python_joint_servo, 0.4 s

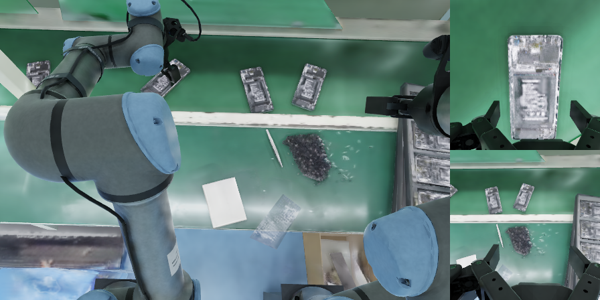R joints -73 -53 -112 -76 82 16, 374 -301 431, 50 0 -87, -2 -100 -1, 88. L joints -82 -126 -89 -55 90 45, 685 201 24, 0 0 -100, -62 -79 0, 88. Camera 79 0 958, 36 0 -93, 3 -100 1
right.servo_j([-1.269, -0.933, -1.950, -1.324, 1.429, 0.273])
right.gripper.move(0.088)
left.servo_j([-1.435, -2.204, -1.546, -0.957, 1.574, 0.787])
left.gripper.move(0.088)

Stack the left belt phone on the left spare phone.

left.servo_j([-1.440, -2.222, -1.538, -0.949, 1.570, 0.786])
